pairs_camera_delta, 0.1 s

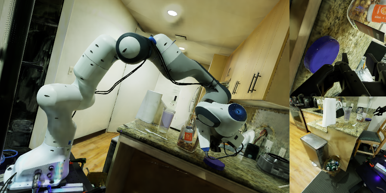R 348 252 831, 6 57 82, 3 -82 57, 36. Camera 330, 29 -95 -8

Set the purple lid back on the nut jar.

position x=+26 y=+87 z=-25 rotation rx=+10.4 ry=+8.7 rz=+13.0 grip=-1
